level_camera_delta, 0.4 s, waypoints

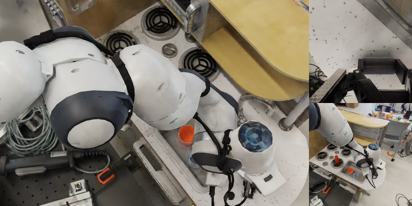R 265 1119 236, 17 98 -6, 24 2 97, 54. Camera 1144, 0 92 39, 100 0 0

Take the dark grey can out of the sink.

R499503497501504500466
